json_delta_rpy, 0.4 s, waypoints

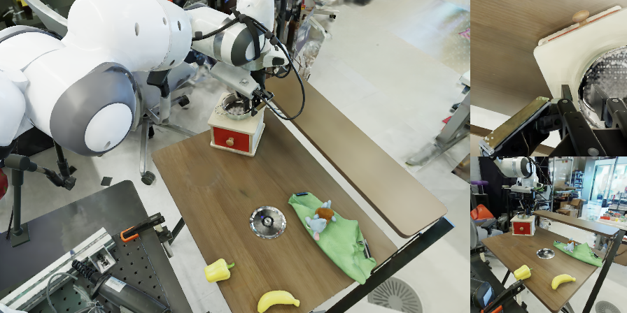R 712 320 146, 0 0 -100, -36 93 0, 28. Camera 336 -286 807, 30 55 -78, 88 -47 0

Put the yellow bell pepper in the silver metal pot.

{"arm": {"position": {"x": -41.9, "y": -51.3, "z": 23.2}, "rotation": {"roll": -0.4, "pitch": 0.0, "yaw": -4.9}, "grip": 0.74}}
